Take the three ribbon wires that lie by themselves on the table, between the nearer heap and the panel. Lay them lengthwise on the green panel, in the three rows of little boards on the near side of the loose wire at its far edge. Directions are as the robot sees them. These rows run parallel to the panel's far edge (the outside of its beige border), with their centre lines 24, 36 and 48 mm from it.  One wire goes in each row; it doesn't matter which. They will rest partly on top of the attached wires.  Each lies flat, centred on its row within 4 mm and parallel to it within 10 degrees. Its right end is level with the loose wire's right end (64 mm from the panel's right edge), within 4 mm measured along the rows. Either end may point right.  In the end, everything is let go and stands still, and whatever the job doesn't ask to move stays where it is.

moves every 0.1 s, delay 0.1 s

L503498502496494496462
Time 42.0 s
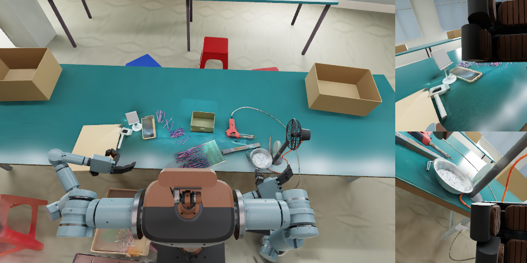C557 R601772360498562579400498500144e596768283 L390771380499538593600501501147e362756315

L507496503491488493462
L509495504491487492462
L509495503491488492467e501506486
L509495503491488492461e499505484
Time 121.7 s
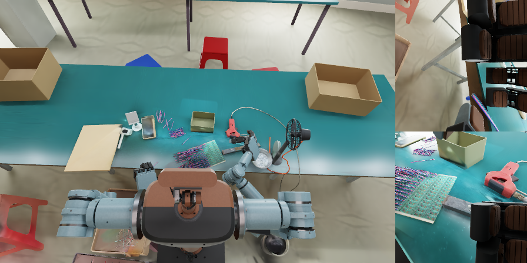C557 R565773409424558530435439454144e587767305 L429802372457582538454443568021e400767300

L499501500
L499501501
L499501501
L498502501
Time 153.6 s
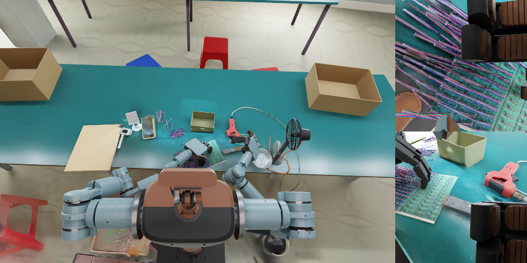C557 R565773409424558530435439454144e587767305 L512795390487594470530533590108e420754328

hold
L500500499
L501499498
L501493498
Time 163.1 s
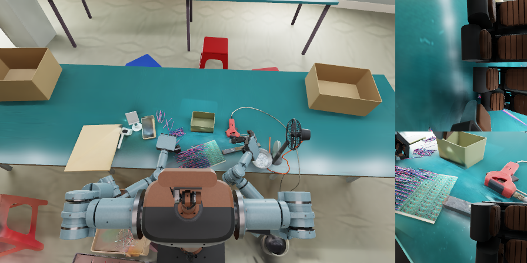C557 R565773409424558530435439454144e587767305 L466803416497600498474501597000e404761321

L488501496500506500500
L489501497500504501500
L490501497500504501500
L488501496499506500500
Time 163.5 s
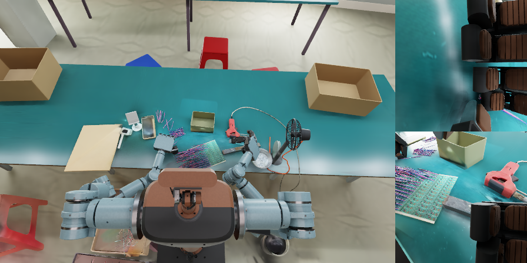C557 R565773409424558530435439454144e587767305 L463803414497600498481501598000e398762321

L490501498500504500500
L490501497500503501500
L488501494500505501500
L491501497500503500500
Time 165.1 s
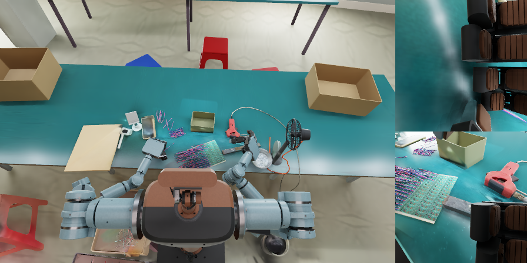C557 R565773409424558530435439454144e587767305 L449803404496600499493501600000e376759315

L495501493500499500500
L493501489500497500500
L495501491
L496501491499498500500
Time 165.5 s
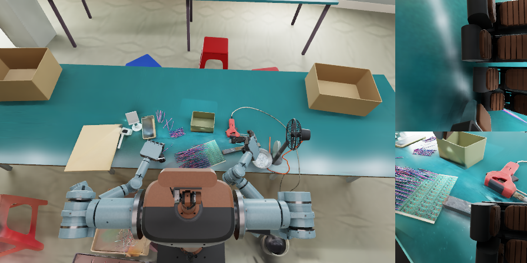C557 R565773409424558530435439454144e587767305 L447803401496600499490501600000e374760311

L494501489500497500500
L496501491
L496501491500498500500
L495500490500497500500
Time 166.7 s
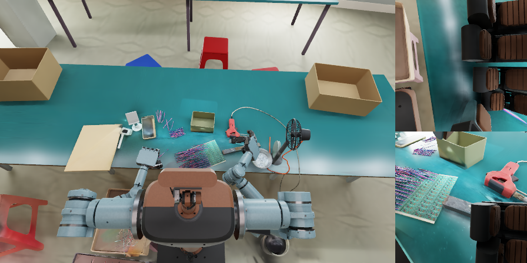C557 R565773409424558530435439454144e587767305 L442803391497600498479501598000e374762302

L498501495
L499501495500499500500
L498501495500498500500
L499501496
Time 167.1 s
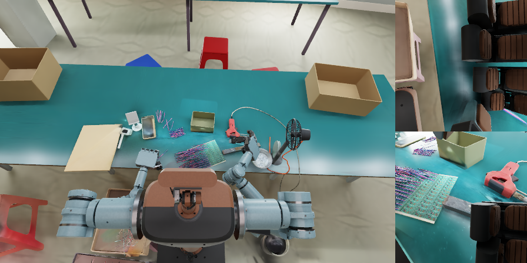C557 R565773409424558530435439454144e587767305 L441803389497600498476501597000e374763301

L499501497
L499501497
L499501497500499501500
L499500497
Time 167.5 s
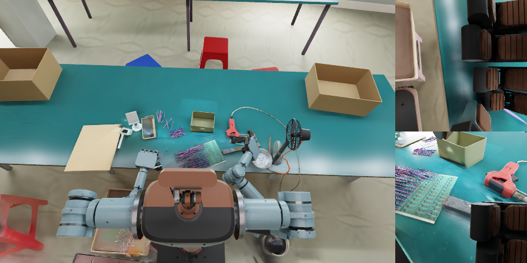C557 R565773409424558530435439454144e587767305 L440803387497600498475501597000e374763300

L499501497500499500500
L499501497
L499501497
L499501498500499500500
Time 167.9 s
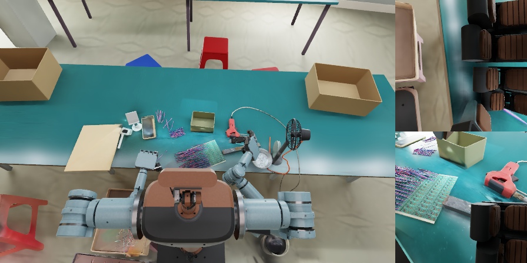C557 R565773409424558530435439454144e587767305 L440803386497600498474501596000e375763299

L499501498
L499501497499499500500
L499501497
L499501497
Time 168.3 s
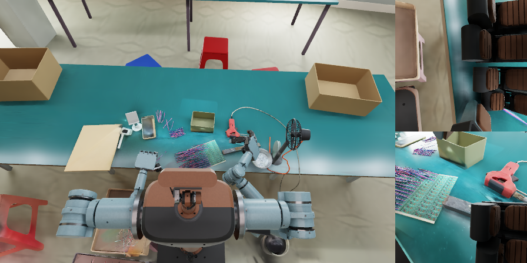C557 R565773409424558530435439454144e587767305 L440803386497600498472501596000e375763298

L499501497500499500500
L499501498
hold
hold
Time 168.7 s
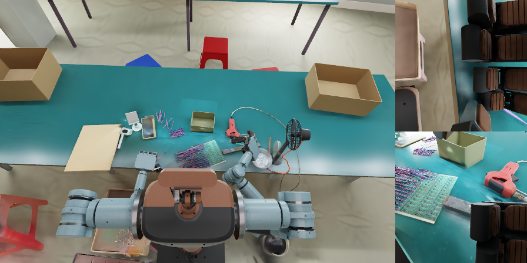C557 R565773409424558530435439454144e587767305 L439803385497600498471501596000e376764297

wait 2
L503492503
L505483507
L506489509
L507497509
L506499508
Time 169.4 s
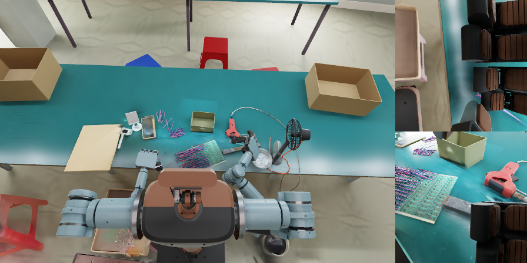C557 R565773409424558530435439454144e587767305 L442800387496600496472502596000e377764299

L505499507
L505499506
L504499506
L504499506
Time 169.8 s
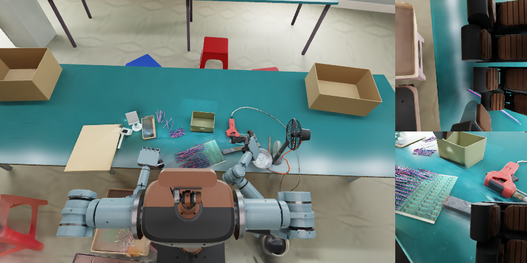C557 R565773409424558530435439454144e587767305 L444800390496600496472502596000e380765300

L504500505
L503500504500499500500
L502499503
L503499503
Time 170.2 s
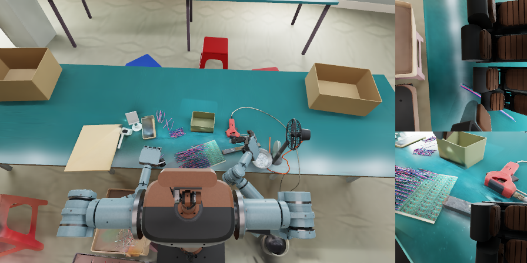C557 R565773409424558530435439454144e587767305 L445800392496600496471503596000e382765302

L503500503
L502500503
L501500503
L502500502
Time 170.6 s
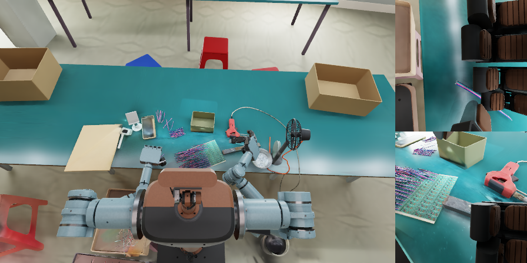C557 R565773409424558530435439454144e587767305 L446800393496600496471502596000e383765303

L502500502
L501499502
L501499502
L502500502
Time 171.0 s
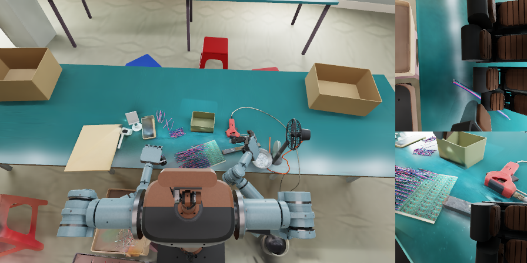C557 R565773409424558530435439454144e587767305 L447799394496600496471502596000e384765303

L502500502
L501500502
L501500502
L501500502
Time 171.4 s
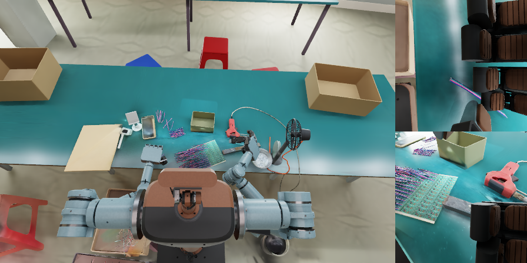C557 R565773409424558530435439454144e587767305 L447799395496600496471502596000e385765304

L501500502
L501500502
hold
hold
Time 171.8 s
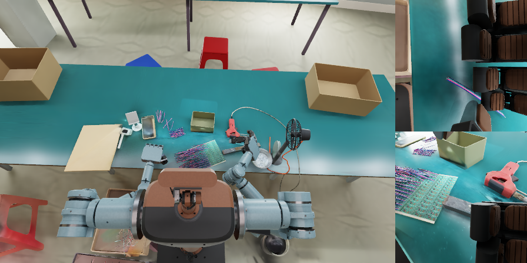C557 R565773409424558530435439454144e587767305 L448799395496600496471502596000e385765304

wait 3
L501501500
L501502499
L500502499
L500502500
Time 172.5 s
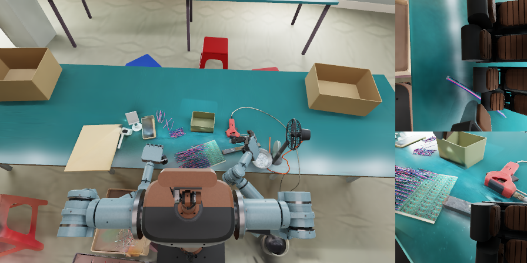C557 R565773409424558530435439454144e587767305 L448800395496600496471503596000e386765304

L500503500
L500503499
L500502499
L500502500
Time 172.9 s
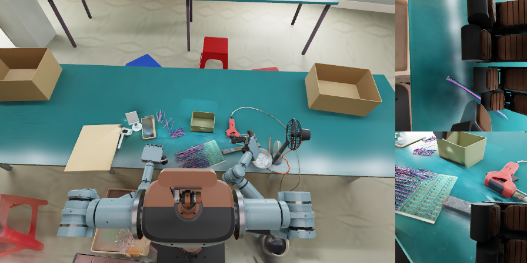C557 R565773409424558530435439454144e587767305 L448801396496600496471502596000e386765304

hold
L500502500
L500503500
L500503500
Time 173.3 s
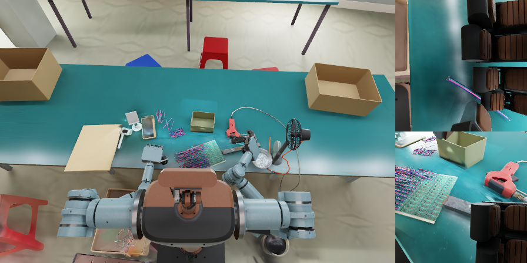C557 R565773409424558530435439454144e587767305 L447802396496600496471502596000e386765304

L500502500
L500502500
L500502500
L500502500
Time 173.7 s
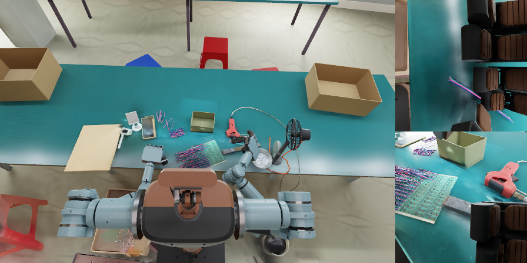C557 R565773409424558530435439454144e587767305 L447802396496600496471502596000e386765304

L501502500
L500502500
L500502500
L500502500
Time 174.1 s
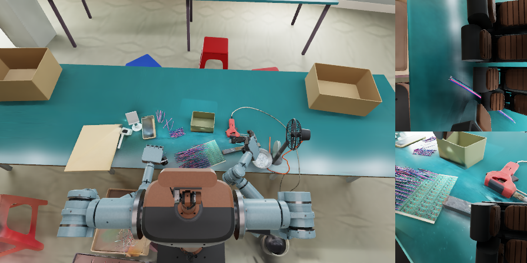C557 R565773409424558530435439454144e587767305 L448803396496600496471502596000e386765304

L500502500
L500500500
L500500500
hold
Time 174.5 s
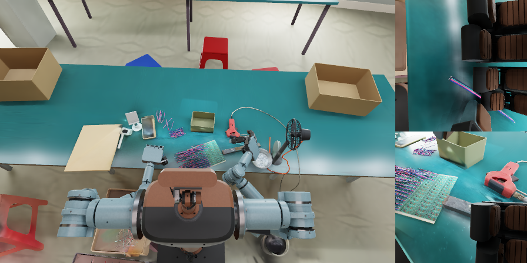C557 R565773409424558530435439454144e587767305 L448803396496600497471502596000e386765304

hold
L500501500
L500502500
L496502495
L493501490
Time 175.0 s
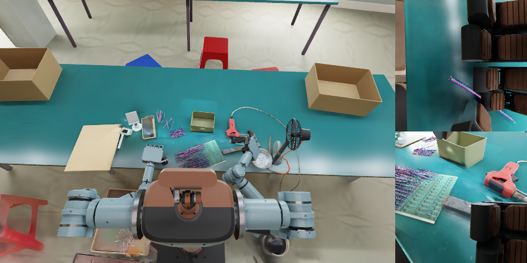C557 R565773409424558530435439454144e587767305 L448803396497600497471502596000e386765304

L495501494
L495501494
L493500490
L495500493
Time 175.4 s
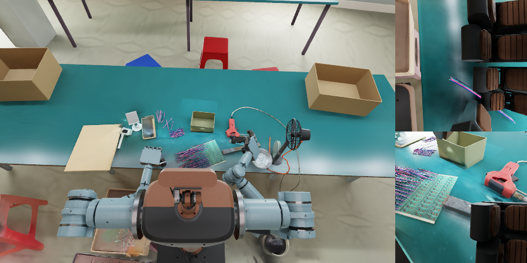C557 R565773409424558530435439454144e587767305 L445803392497600497471502596000e382765302

L495501494
L493501491
L495500493
L495500494
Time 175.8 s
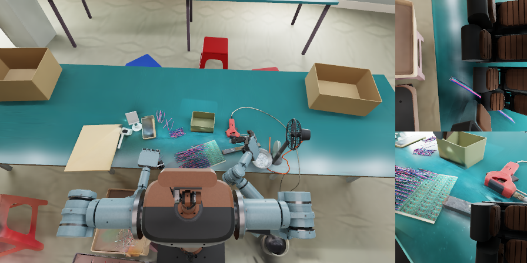C557 R565773409424558530435439454144e587767305 L443803389497600497471502596000e380765300

L494501493
L495501493
L495500493
L495500494
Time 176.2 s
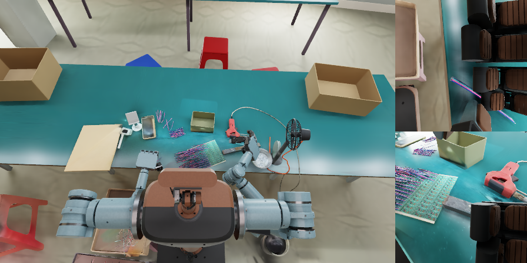C557 R565773409424558530435439454144e587767305 L440803386497600497471502596000e377764298

L496501494
L496501495
L496501495
L497501495
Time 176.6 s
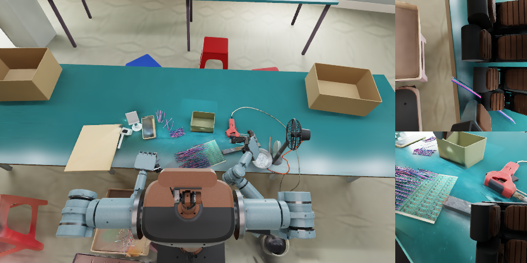C557 R565773409424558530435439454144e587767305 L439803384497600497471502596000e375763297

L497500496
L497500497
L498501497
L498501497
